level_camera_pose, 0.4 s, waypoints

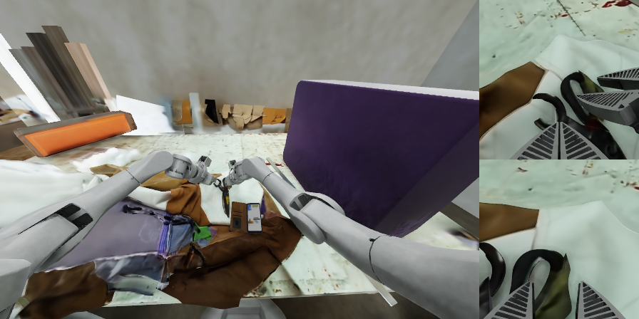R -61 622 663, -24 77 59, 93 0 36, 45. L -150 555 599, 23 78 59, 93 0 -36, 0. Base. Camera 711, 0 55 83, 100 0 0
R485655416476577559593500536045 L463639400523578559593500464000 B500500500

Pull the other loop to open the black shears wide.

R485655417476576560593500537000 L464642403523577559593499464000
